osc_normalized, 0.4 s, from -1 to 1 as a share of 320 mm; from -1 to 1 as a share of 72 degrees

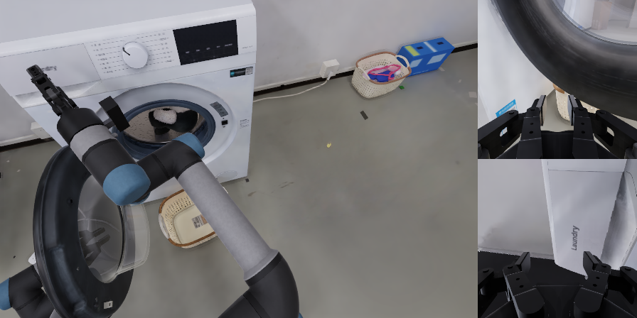R 577 155 819, 87 44 24, 23 8 -97, 66. L 440 290 267, 46 -85 -27, -88 -47 0, 28. Camera 78 -111 1196, 49 -14 -86, -28 -96 0

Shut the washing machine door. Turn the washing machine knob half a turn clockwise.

[0.043, -0.141, 0.011, -0.244, 0.010, -0.139, -0.55, 0.000, 0.000, 0.000, 0.000, 0.000, 0.000, 0.34]
